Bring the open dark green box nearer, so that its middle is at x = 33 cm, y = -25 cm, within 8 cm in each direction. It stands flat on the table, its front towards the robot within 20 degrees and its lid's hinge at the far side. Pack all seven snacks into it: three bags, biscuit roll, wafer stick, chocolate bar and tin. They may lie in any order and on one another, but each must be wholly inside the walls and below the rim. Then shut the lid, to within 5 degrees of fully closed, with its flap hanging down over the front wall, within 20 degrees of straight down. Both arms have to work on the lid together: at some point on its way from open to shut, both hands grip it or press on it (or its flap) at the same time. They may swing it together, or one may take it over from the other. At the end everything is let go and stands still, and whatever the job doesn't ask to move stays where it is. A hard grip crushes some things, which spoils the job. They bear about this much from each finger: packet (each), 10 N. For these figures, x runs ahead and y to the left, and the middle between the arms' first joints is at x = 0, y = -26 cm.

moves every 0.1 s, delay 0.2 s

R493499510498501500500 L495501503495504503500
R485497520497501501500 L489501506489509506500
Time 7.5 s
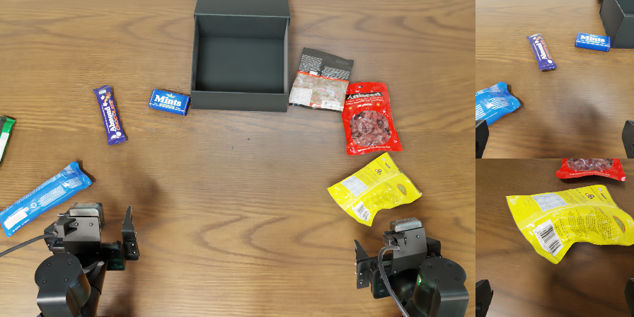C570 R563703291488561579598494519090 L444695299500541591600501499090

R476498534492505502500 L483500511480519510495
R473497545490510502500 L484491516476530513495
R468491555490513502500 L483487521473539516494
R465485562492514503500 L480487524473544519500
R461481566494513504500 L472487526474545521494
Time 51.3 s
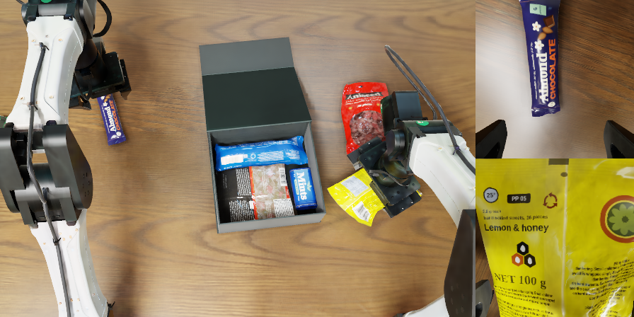C570 R569721316498600503551503414089 L439705353504600496596498529066

R500509495497500498500 L490506505503497503500
R500509494497500499500 L490499507504497503500
R500508494497500499500 L490494507504497503500
R500508494497501500500 L490492508504497503500
R500508494497501500500 L490492508504497503500
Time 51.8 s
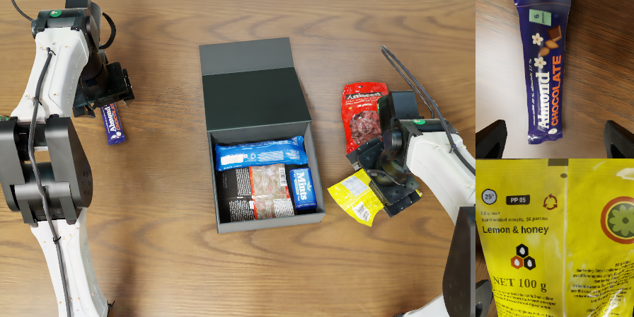C570 R569722316500600502551501414089 L438714353503600497595498532066

R500508494497500500500 L490492508504497503500
R500508494497500500500 L490492508504498502500
R500508494497500500500 L493492507503498502500
R500507494497500500500 L496492506503499501500
R500507494497500500500 L499494505
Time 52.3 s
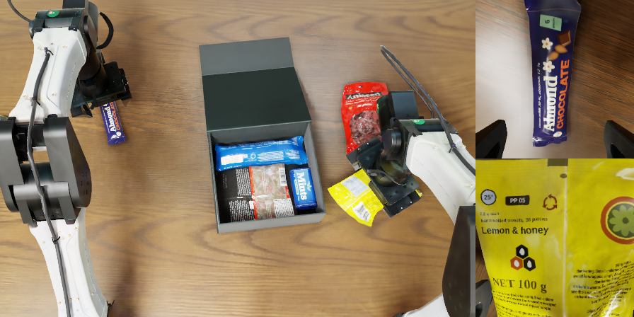C570 R569722316501600502551501414089 L436714354501600497594500534066

R500507494497500500500 L500496502
R500507494497500500500 L500496502
R500507494497500500500 L500497501
R500507494497500500500
R500507494497500500500
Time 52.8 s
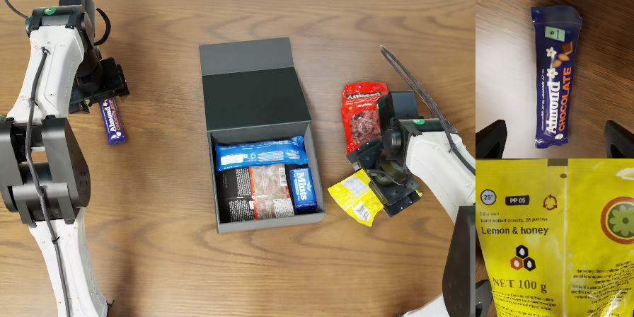C570 R569722316501600502551501414089 L435713355500600499594500535066

R500507494497500500500
R501502492497500500500 L499508500500502500500
R502497490497500500500 L498517501500503500500
R502500492 L497527499
R502504494 L498536493496502499500
R501506497 L499536490495502499500
R500508495 L501534489494502499500
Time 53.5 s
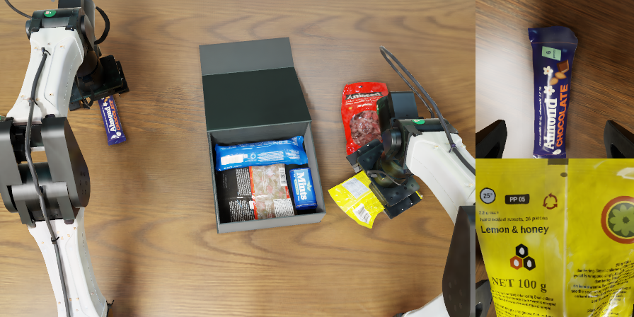C570 R569722315501600500551500414089 L434715358500600505594499534066

R500508495 L502527488494502499500
R501507495 L502522489494502499500
R501507495 L502518490495502499500
R501507495 L502517490495502499500
R501507495 L502517490495502499500
